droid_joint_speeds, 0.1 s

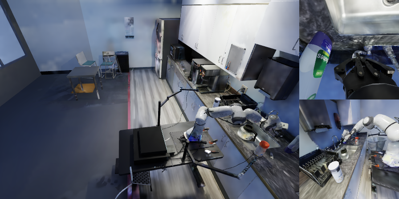R joints -40 56 27 -74 -35 163 6, 845 -281 94, 63 -12 -77, 16 99 -2, 0. Camera -796 -1037 1280, 16 81 -56, 98 -19 0

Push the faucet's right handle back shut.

[-0.01, 0.07, 0.05, 0.10, 0.02, -0.05, -0.10, 1.00]
